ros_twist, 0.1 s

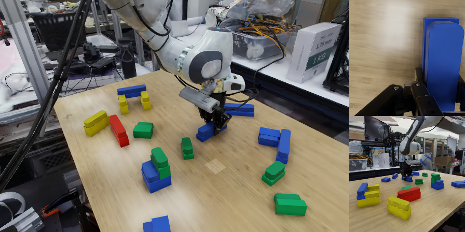R 673 91 17, 0 1 -100, -9 100 1, 32. Camera 222 -383 512, 44 71 -56, 83 -55 -5

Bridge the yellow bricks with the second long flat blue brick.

twist: {linear: {x: -0.056, y: 0.124, z: 0.056}, angular: {x: 0.02, y: -0.01, z: -0.17}}
gripper: {position: 0.000}
